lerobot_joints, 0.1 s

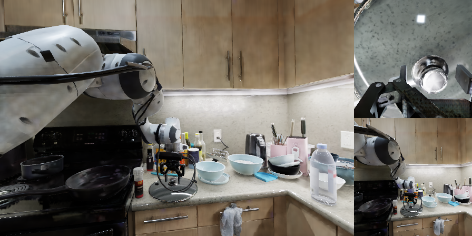R joints -5 44 8 -87 -6 130 0, 706 26 40, -3 1 -100, -10 99 1, 70. Camera 2 -290 396, 93 37 -1, 37 -93 -3
{"j1.pos": -4.6, "j2.pos": 43.7, "j3.pos": 8.0, "j4.pos": -86.6, "j5.pos": -6.0, "j6.pos": 129.6, "j7.pos": 0.2, "grip.pos": 79}

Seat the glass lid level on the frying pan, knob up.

{"j1.pos": -4.0, "j2.pos": 43.5, "j3.pos": 7.6, "j4.pos": -86.8, "j5.pos": -6.3, "j6.pos": 131.2, "j7.pos": 1.7, "grip.pos": 75}
